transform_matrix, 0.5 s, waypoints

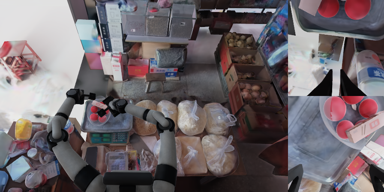R 505 163 289, 27 27 -92, 68 63 38, 89. L 538 378 307, 12 14 -98, -99 -10 -13, 10. Camera -122 -46 1345, 57 -1 -82, 1 -100 2
right matrix: -0.685 0.679 0.265 0.505 0.728 0.628 0.275 0.163 0.020 0.382 -0.924 0.289; gripper: 0.089
left matrix: 0.116 -0.986 0.118 0.538 -0.986 -0.100 0.135 0.378 -0.121 -0.132 -0.984 0.307; gripper: 0.010

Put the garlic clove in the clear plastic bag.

right matrix: -0.740 0.641 0.206 0.477 0.673 0.712 0.202 0.032 -0.017 0.289 -0.957 0.323; gripper: 0.090
left matrix: 0.311 -0.944 0.106 0.539 -0.947 -0.299 0.116 0.323 -0.078 -0.137 -0.988 0.244; gripper: 0.000
